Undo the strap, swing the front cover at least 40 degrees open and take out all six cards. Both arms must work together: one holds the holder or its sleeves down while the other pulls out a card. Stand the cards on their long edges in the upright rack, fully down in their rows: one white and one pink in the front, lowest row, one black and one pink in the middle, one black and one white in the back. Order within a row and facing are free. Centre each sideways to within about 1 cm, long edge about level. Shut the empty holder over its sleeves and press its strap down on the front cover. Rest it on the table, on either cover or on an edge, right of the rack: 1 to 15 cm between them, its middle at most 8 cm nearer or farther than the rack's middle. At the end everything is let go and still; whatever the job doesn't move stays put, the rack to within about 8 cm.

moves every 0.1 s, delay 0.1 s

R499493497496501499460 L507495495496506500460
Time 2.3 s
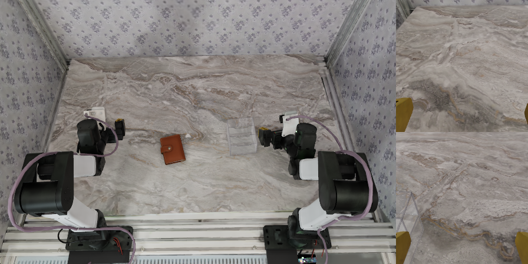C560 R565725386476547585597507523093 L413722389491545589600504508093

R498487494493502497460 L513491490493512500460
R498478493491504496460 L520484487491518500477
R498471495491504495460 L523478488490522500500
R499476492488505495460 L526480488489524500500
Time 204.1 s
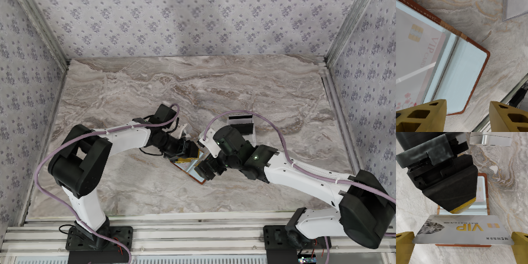C560 R504709350449576540564502577085 L495729354568572489572431492033

R553513506475528475500 L502496501
R559525502470529471500 L502496501
R563542495465528467500 L507493498
R565546492463526467500 L513490494
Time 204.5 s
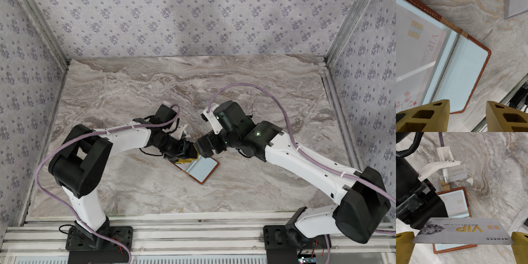C560 R507697361458580544579508561085 L495729353568572488572431492029

R561544491464523470500 L520492488
R557541490465521472500 L524494486
R552540490465519474500 L507485502504498498500
R547540489464517476500 L490474521506497498500
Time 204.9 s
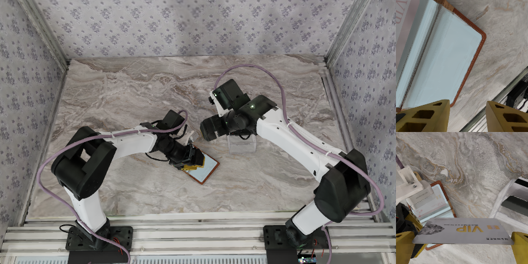C560 R514697370474590536590509542085 L500730346567572482572431493029

R545540488463517477500 L470476537508496497500
R543540486462516479500 L458480543508497497500
R541538484461516480500 L452488540508501496500
R539537482460516481500 L451494535507503497500
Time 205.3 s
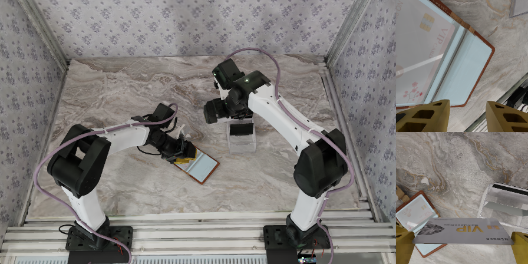C560 R518698381484595527596508527085 L490728355567573487573432497029

R539537477460516481500 L456499530506505497500
R540538473459515482500 L459505525504506498500
R543540464463511483500 L474502515503506498500
R544541459466507484500 L488496508503505498500
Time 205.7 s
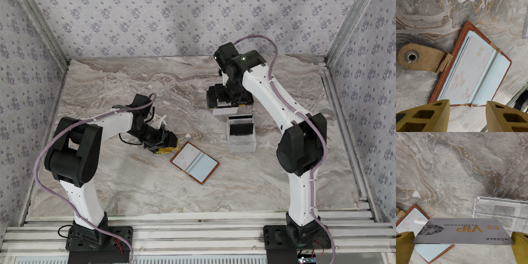C560 R521699391489598517599509513085 L476730364568573489573432496029

R545542453469504484500 L497492503504505497500
R544544454471503485500 L501492503503504497500
R538542453471502486500 L501492505503502497500
R532533456474500487500 L500492505503502498500
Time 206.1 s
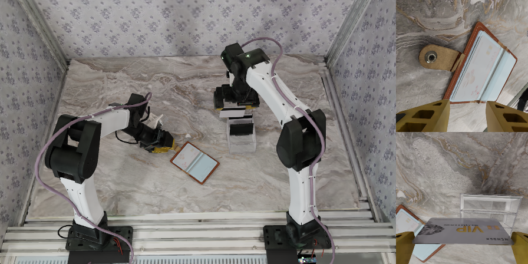C560 R527704390492599510600507507085 L474730364568572488572431494029

R525525459477499489500 L500494505503501498500
R523525458477499489500 L500496503
R523525458477499489500 L500498501
R523525457477500489500 L499498501
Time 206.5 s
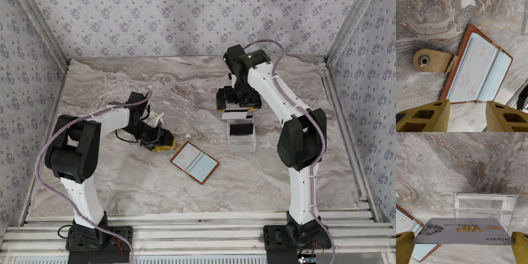C560 R528706390493599508600506507085 L474729365569571488571430491029

R522521460478500489500 L499499502
R520516464480500490500 L499499501
R517512468483500491500 L499499501
R515509471485500492500
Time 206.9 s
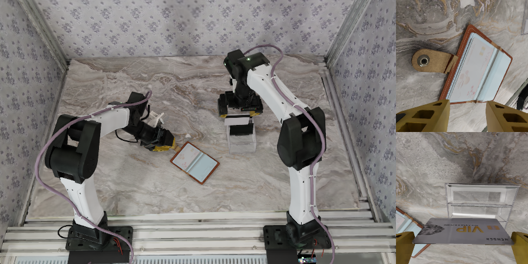C560 R530709387496600501600504507085 L474729365569571488571430491029

R513505475487500494500
R510501479490500495500
R508500484492500496500
R506499488494500497500
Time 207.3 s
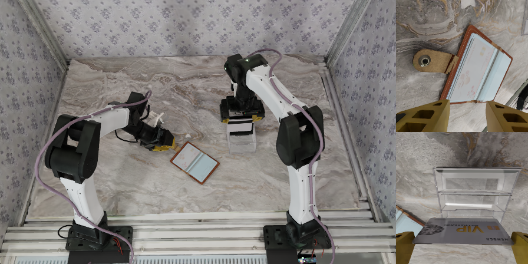C560 R532712383500600494600501507085 L474729365569571488571430491029

R504499492496500498500
R502498496
R501497500
R500498502
